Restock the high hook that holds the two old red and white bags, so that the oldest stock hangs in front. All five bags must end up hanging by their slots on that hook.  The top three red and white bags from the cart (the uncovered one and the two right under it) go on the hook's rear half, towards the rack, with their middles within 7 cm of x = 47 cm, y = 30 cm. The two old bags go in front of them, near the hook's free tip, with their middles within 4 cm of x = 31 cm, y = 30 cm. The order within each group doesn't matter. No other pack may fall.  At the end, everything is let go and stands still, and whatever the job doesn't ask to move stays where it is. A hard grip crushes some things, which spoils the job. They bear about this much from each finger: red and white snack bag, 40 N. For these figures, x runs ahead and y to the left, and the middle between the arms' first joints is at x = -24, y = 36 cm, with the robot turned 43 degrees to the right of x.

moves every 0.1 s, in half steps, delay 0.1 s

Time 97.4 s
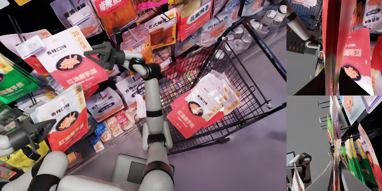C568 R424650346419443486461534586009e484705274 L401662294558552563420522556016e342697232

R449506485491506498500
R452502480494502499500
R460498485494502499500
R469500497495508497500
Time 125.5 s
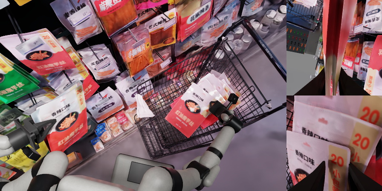C568 R559781339482573566573555459031e521709248 L401662294558552563420522556016e342697232

R495500503
R495502503
R497500503
hold
hold
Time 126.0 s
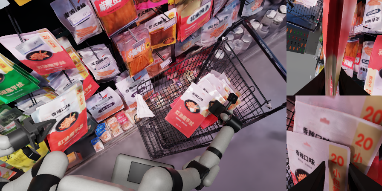C568 R558781339482573566573555459031e520709248 L401662294558552563420522556016e342697232

hold
R502502500500500500494
R505506497500500500494
R502506498500498500488
R498504498498498500488
R495494497501498504489
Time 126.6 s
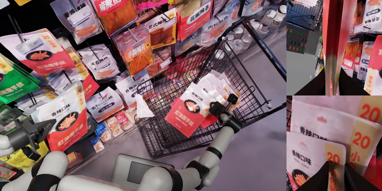C568 R558782339482573566573555459020e520709248 L401662294558552563420522556016e342697232

R493488495504496507490
R490476494506496507491
R490474490504496507492
R487472487504498507494
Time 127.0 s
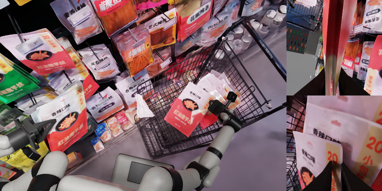C568 R556778341478570568572559463012e520710247 L401662294558552563420522556016e342697232

R484468485504498507494
R480466486507496511495
R479466488507494513495
R479464490504496509500
